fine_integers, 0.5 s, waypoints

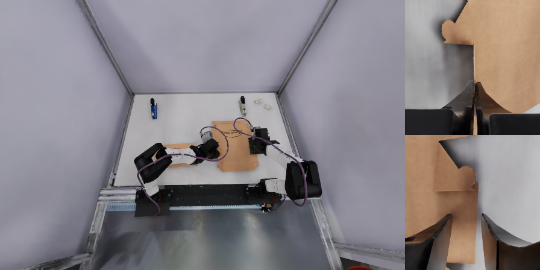R 253 -305 21, 46 -8 -89, 4 -99 11, 36. L 236 -70 37, 53 -48 -70, 2 -81 58, 2. Camera -140 39 951, 49 -1 -87, -3 -100 0
25317,-30483,2101,29553,969,7135,3580,23646,-6961,3743,24449,2487,6905,185

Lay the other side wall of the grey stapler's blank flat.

24619,-30829,1675,29567,1040,6659,3640,24527,-3932,3984,26424,1865,7039,4442
